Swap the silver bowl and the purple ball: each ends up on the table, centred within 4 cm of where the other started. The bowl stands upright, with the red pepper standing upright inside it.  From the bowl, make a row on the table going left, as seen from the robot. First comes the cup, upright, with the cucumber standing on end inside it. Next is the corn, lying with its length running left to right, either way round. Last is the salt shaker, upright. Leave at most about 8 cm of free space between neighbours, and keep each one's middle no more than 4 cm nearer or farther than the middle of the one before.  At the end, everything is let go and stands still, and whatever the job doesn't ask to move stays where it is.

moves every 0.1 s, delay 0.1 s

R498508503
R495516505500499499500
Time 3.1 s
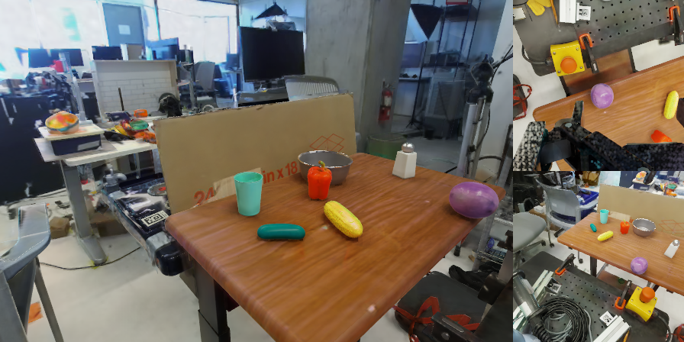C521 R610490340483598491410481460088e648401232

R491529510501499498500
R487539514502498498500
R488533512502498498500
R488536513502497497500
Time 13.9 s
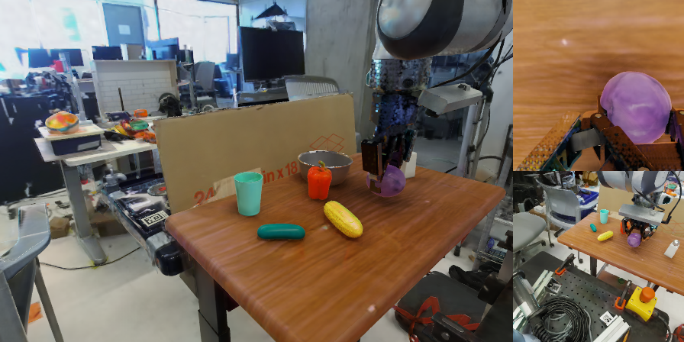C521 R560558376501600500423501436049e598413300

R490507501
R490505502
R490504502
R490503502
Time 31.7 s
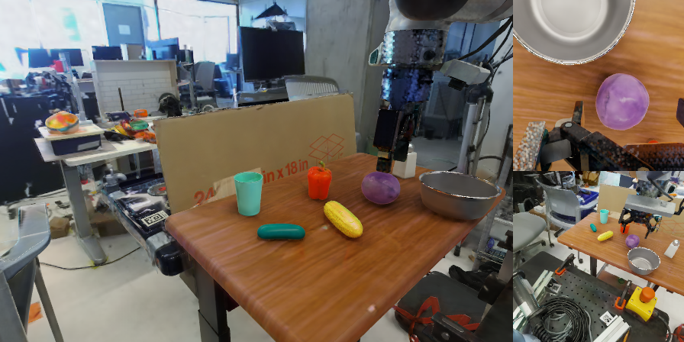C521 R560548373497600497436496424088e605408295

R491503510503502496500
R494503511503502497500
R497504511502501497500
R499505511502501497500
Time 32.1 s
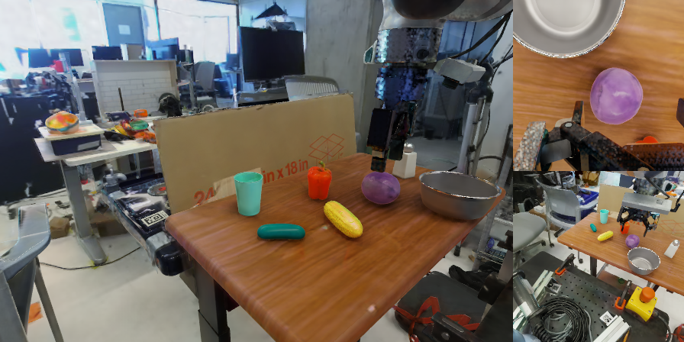C521 R558548372497600498435497424088e605408294

R500505511502501497500
R499505511502501497500
R498505509501501497500
R498505507
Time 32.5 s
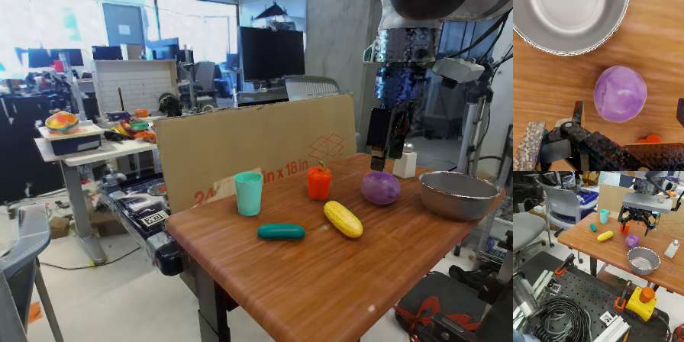C521 R558548374499600500435499424088e604408295

R499505504
R500503502
hold
R501498499
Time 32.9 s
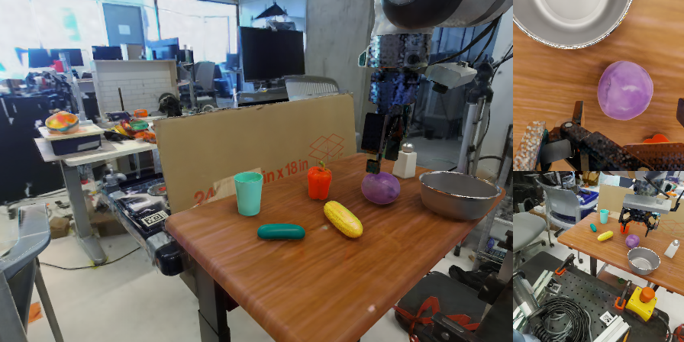C521 R557549376500600500435500424088e602409296

R501497498
R501498497
R501498497
R501498497
R501498497
R501498498
R501497498
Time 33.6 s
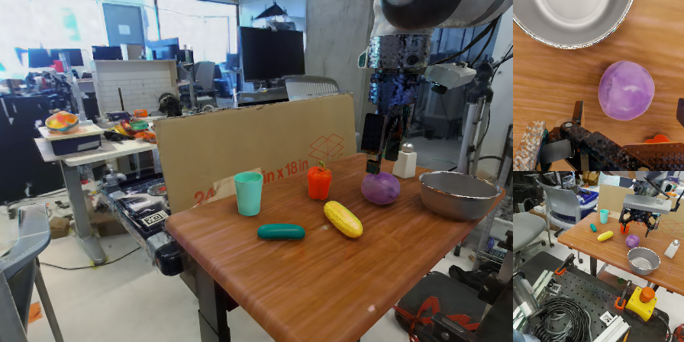C521 R558549376500600500435500424088e602409296

R500497498
R500497499
R500498499
hold
hold
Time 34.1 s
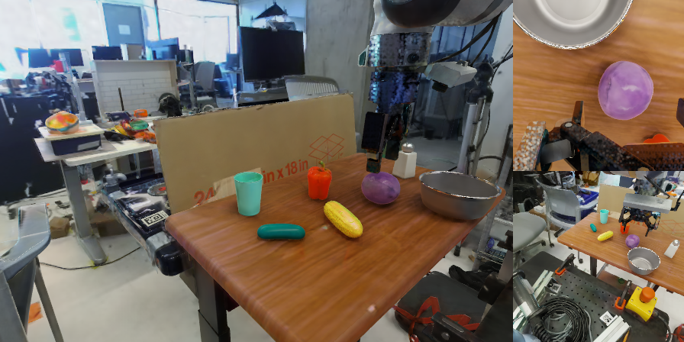C521 R558549376500600500435500424088e602409296

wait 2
R500507499500497501500
R500514500500494501500
R500522501500491501500
R499530503501489501500
R498533505501491501500
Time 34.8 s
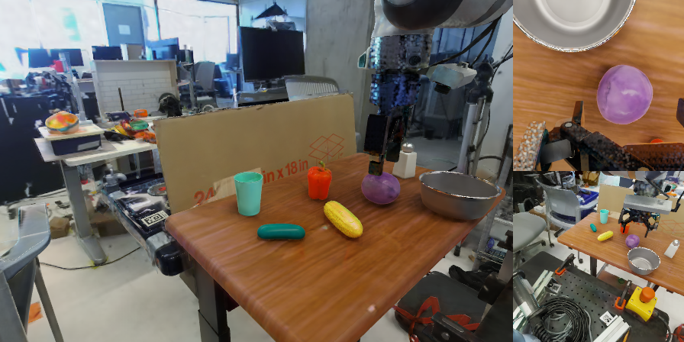C521 R558551375501600499438500421088e602410297

R498533506501493501500
R497529506501495502500
R497524508502497502500
R496517509502497502500
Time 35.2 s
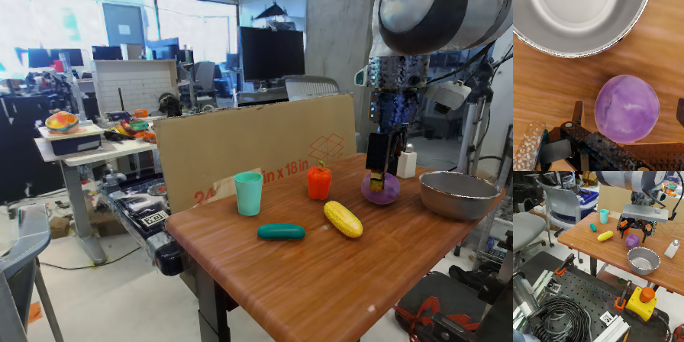C521 R558558374502600498441500419088e600412300

R496512509502498502500
R496509509501498502460
R496508509501498502460
R496508509501498502460
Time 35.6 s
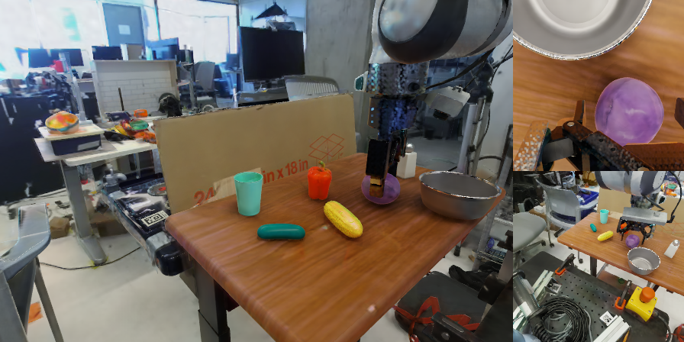C521 R559559374502600499441500419080e599413300

R496507509501498502460
R496507508501498502460
R497506506501498502460
R498505503501499501460
